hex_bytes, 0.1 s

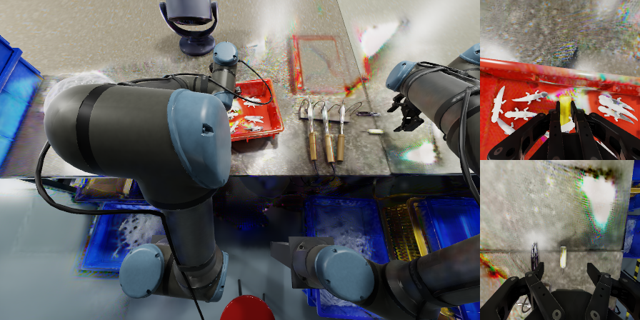R 617 664 432, 0 100 0, -1 0 -100, 88. L -67 710 571, -7 97 24, 96 0 28, 24. Camera 753, 0 93 37, 100 0 0

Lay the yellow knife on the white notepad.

80080080080080080000080F7FF7C98098B9803FFF
